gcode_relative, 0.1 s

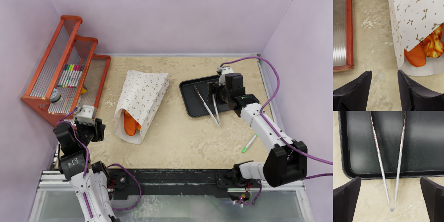R 356 -223 163, 72 13 -68, 18 -98 0, 87. L 190 304 205, 88 -16 -45, -17 -98 0, 42. Camera -155 24 977, 47 -1 -88, -1 -100 0

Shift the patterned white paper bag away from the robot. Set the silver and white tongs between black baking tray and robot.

T1 G91 G1 X0.0 Y0.0 Z0.0 A0.0 B0.0 C0.0 S86.7
T2 G91 G1 X-4.1 Y-3.2 Z-5.9 A0.9 B0.3 C-0.9 S41.8
